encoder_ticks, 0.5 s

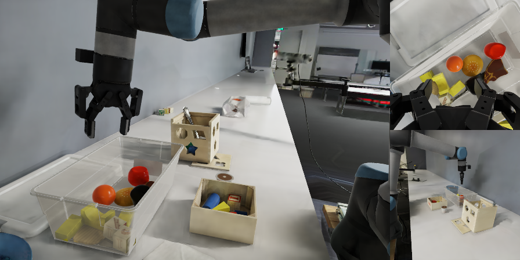R joints -178 -77 86 -106 -88 33, 605 159 189, 10 3 -99, -51 -86 -8, 65. Camera 302 620 361, 23 -93 -29, -96 -26 7
19,1177,3031,846,1044,2421,65

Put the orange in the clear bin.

19,1177,3033,845,1044,2421,66
